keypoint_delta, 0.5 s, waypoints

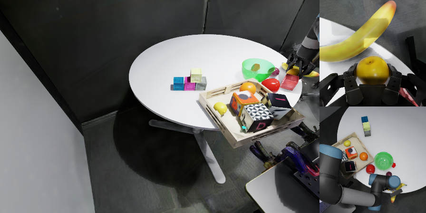R 672 523 698, -1 100 -1, 16 -1 -99, 57. Camera 548, -6 71 70, 100 8 0

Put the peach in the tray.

R500494500507500463495501542
